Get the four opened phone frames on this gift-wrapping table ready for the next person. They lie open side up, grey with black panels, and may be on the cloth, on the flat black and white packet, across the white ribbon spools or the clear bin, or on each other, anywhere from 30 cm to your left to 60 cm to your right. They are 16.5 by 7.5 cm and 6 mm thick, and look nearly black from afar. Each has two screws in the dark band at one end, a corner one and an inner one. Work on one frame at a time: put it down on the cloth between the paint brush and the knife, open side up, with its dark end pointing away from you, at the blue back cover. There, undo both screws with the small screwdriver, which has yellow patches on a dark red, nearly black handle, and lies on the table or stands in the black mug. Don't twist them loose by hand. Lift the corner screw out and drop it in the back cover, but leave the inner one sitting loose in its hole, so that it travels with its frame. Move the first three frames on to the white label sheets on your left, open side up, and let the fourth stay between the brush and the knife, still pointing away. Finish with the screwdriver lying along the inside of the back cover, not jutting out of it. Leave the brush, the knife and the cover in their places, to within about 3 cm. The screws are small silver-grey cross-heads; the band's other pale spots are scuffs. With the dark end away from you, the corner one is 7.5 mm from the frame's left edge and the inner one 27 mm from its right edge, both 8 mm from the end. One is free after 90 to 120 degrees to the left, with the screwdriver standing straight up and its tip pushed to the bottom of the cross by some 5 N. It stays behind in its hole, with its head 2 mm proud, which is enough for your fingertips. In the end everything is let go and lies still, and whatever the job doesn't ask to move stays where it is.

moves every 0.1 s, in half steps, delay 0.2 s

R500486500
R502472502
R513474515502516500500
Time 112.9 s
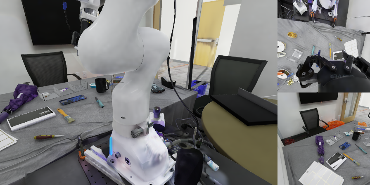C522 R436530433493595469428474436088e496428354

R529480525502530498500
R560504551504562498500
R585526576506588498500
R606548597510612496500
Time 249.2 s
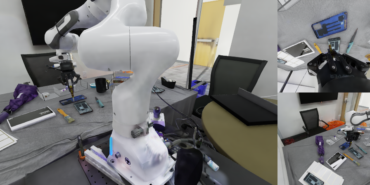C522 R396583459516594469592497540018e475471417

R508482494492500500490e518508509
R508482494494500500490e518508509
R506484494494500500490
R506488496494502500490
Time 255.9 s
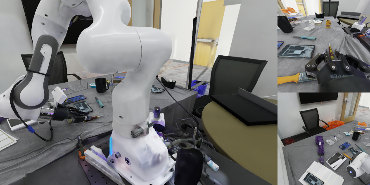C522 R435598414571548552558502419037e450465399

R430480593471590559500
R415492602477598569500
R409498602483602573500e584500548
R403502600493602576478e576500538
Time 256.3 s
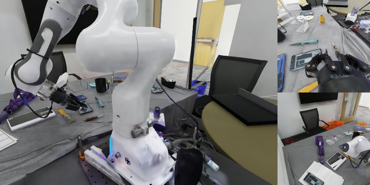C522 R426594427569571517520505402037e461460403

R400502595503604576478
R402504594517602571480
R406504592525602565490
R416506580528592553500
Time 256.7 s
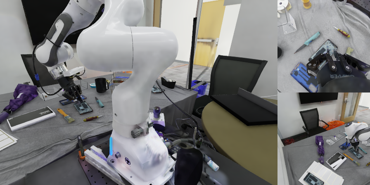C522 R412595443536593489466502406015e472460408

R429506569528584543500
R446516546523566533500
R459526530519552525500
R477532515511532515500
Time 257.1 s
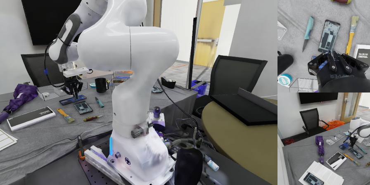C522 R400596457507600495429501430014e476460410

R488534505506518506500
R496524500504508502500
R498516500e488504499
R500508502
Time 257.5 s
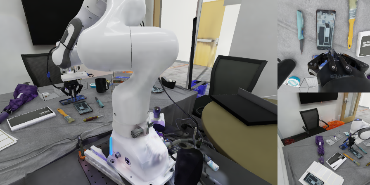C522 R397600459500600499420499440014e475461411

R500504502
hold
hold
hold
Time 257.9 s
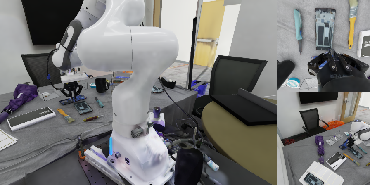C522 R396601459500600499420500440014e474462411

hold
hold
hold
hold
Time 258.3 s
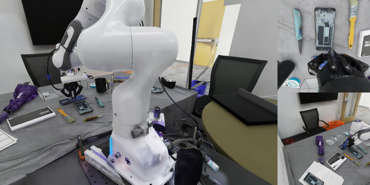C522 R397601459500600500420500441014e474462411

hold
R502498500
R502498500
R504498500
R502498500
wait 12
R500510500
R498520498
R498524498
R494524498
R492522500
R490520502
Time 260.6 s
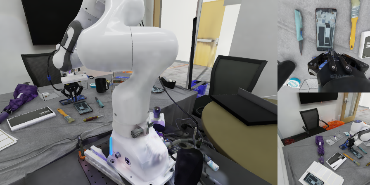C522 R398602459501600501420501440014e473462410

R490518502
R490518502
R490520502
R490520500
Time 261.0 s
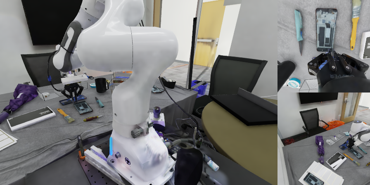C522 R398603459501600501420502440014e473462410

R490520502
R490516502
R490514504
R490510504
R490510506
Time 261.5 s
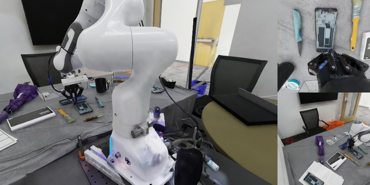C522 R398604458501600501420501440014e473463411

R490510506
R492508506
R494504506
R496502504
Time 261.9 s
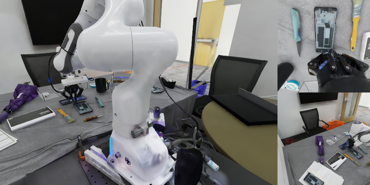C522 R397605458500600500420500441014e473463412

hold
hold
hold
hold
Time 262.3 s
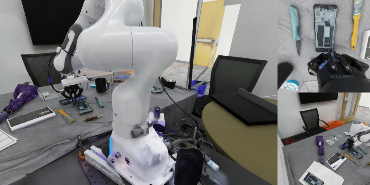C522 R396606459500600500419500441014e473464412

R500500496498500500486
R500500496498500500486
R500500498498500500488
hold
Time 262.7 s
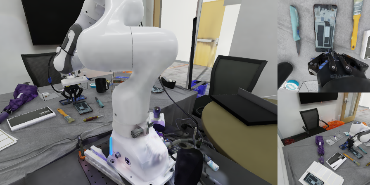C522 R396606459500600500419500441003e473464412

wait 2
R504496498
R504494496
R504490496
R504486496
R504482496
R504478496
R506478496
R508478498
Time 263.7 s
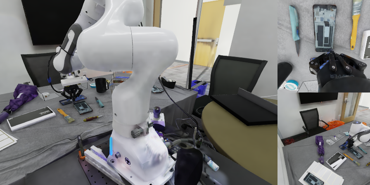C522 R396605459499600500420500441003e473464412

R508480498
R510480498
R510478498
R510478498
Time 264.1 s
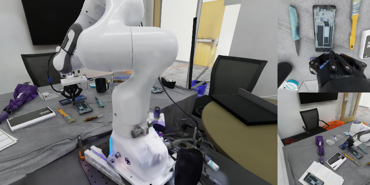C522 R396605459499600500419499441003e473464412

R510480498
R508480498
R508482496
R508484496
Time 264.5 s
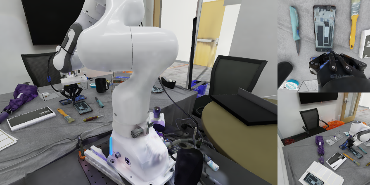C522 R396604459499600500419499441003e473464412

R508488496
R508494494
R506500492
R504502492
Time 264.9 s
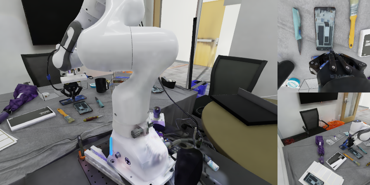C522 R396602459500600500419500441003e474463411

R502504496
hold
hold
R496500504
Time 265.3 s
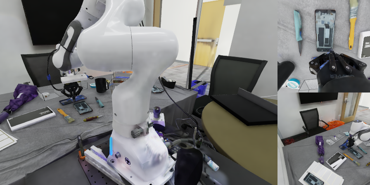C522 R397602458501600499419500441003e474462411

R496500502
R496500502
R496500502
R496500502
R496500502
R496500502
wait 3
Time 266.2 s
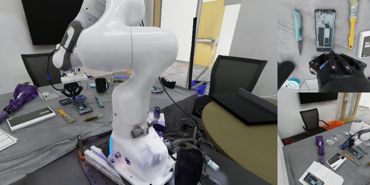C522 R397602459500600499419500441003e474462411

hold
R500496510
R499488520
R499488556
R500490590
R501498602
R501512600
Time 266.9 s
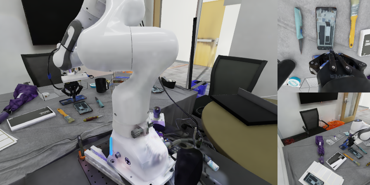C522 R397600463499600501420499441003e474463411

R497532570
R494546542
R493548520494500498498
R495544512
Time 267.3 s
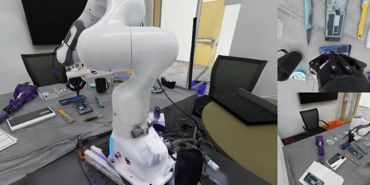C522 R397599475498600502419500441003e475466414

R498534510
R498528510
R500524510
R500522510
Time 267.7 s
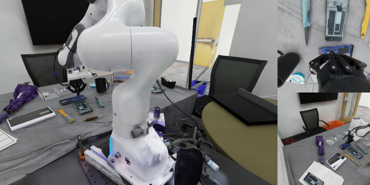C522 R397602475498600500419498441003e475469416

R500520510
R500520510
R500520510
R500520510
R500518508
R500514506
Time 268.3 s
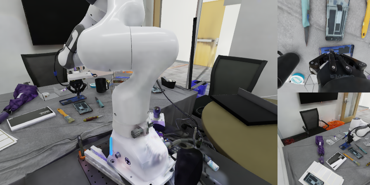C522 R397603476498600500419498441003e475470416

R500508504
hold
R502498502
R502496500
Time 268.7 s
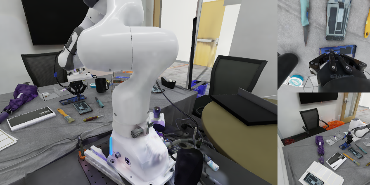C522 R396605476499600499420499441003e473472417

R502496500
R502496498
R502496498
R502496498
R502496498
R502496498
R502496498
R502496498
R502496498
R502496498
R502496498
R502498498
R502498496
R502498496
R502500496
R502500496
R502500496500502500514
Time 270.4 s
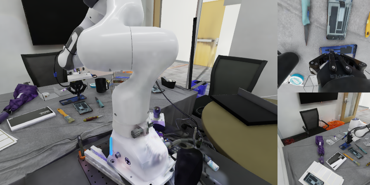C522 R397605477500600500420499440003e473472417

R502498496500500500512
R502486496500500500511
R502472496500500500508
R515460475
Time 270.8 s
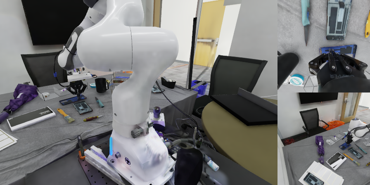C522 R397605477500600500419500441015e474471417

R528454451
R541458430
R550462416
R546472422500500504500
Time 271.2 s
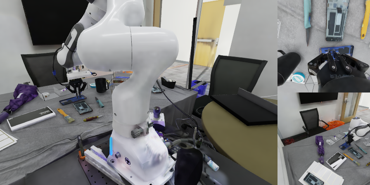C522 R399600472501600500420501440014e475466414

R539480430
R540488424502500506500
R542492416502500506500
R540502420502500506540
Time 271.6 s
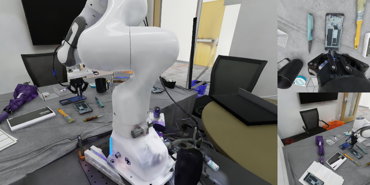C522 R407597461503600499420502440014e479458409

R537506428502498506540
R522510455504498506540e501476476
R509514478504500508540e495490488
R496508500506500508540
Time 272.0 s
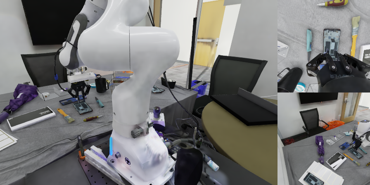C522 R413599449503600498420501440035e481453405

R488502509506500506540
R481496511504500506535
R479494513504500506525
R479492513504500506517
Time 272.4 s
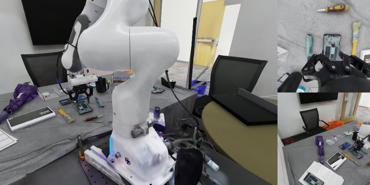C522 R416601447503600498420501440072e481452404

R479494513504500506507
R483494511504500504500
R488496507
R492498506
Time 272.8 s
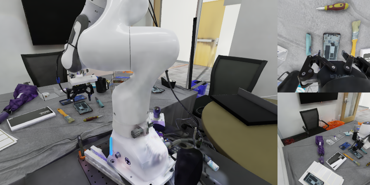C522 R414601448501600499420500440088e480451403

R496500504
R498502504
hold
hold
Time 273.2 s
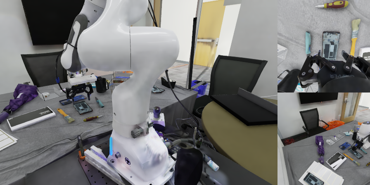C522 R413600448500600501420501440088e480451403

hold
R498502498
R498504498
hold
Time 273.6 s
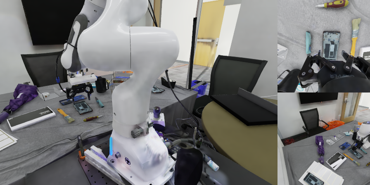C522 R413600448500600500420500440088e479452403

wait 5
R500516500
R500528500
R498540502
R496548504
R494542506
R494532506
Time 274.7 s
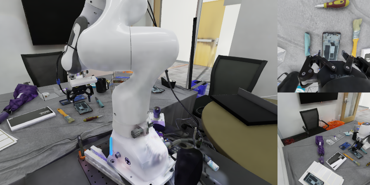C522 R414604448501600499420500440088e478454405

R494518508
R496510508
R496504508
R498502506
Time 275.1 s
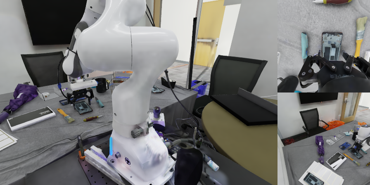C522 R413608448501600498420499440088e477456407

R498502506
R498502506
R498504506
R498504506
R498506504
R498506502
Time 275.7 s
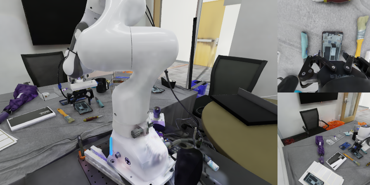C522 R413609448501600499420500440088e477457407

R500504502
hold
hold
hold
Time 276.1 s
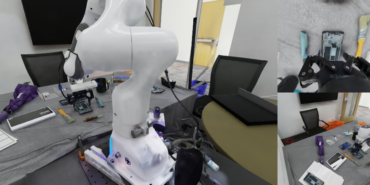C522 R413609448500600500420500440088e477457408

hold
R500498500500500500468
R500498500500500500468
R500498500500500500471
R500498498500500500481
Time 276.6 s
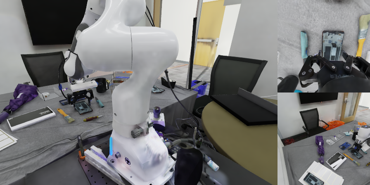C522 R413609449500600500420500440076e477457408

R500498498500500500481
R500498498500500500481
R500482498
R500466498
R475438481500496500490
R454412464500492500490
R417404432498486498490
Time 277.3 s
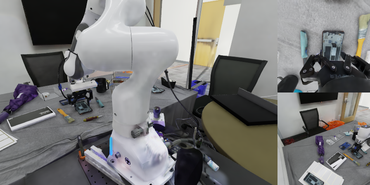C522 R411608449499600500420500439076e476456407

R394406405498482496490
R375428386498478494490
R363452378498476494490
R355472379498478494490
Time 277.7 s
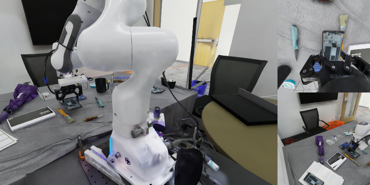C522 R394597438497600501426498433076e473453402

R351484385498478494490e407522470
R345494389496478494490e403536476
R343500393496478494490
R339504394496478494490
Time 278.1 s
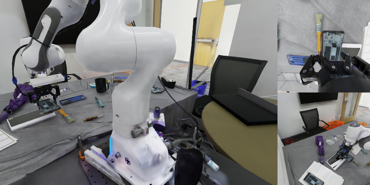C522 R371593419497600502436500423076e461454397

R339508396494480494490
R336510398494480494490
R334512400496480494490
R344512407496480496490e394594459
